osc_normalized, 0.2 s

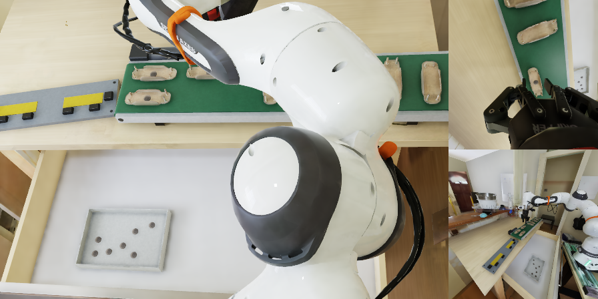R 630 -163 103, 2 1 -100, -83 55 -1, 48. Camera -48 -193 848, 52 6 -85, -17 -97 -17

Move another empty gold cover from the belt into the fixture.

[-0.092, -0.153, -0.005, -0.004, 0.004, -0.474, -0.07]
